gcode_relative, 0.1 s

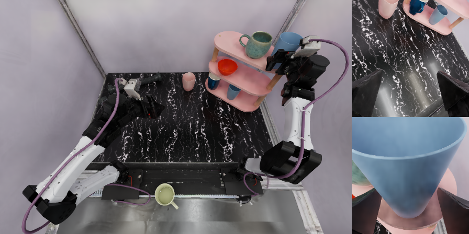R 415 -441 400, 100 -9 -1, -9 -100 -1, 87. L 246 115 311, 76 -57 -29, -44 -80 41, 87. Camera -136 21 855, 51 0 -86, -2 -100 -2

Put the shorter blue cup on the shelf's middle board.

T1 G91 G1 X0.1 Y-0.5 Z0.2 A0.0 B0.0 C0.0 S87.4
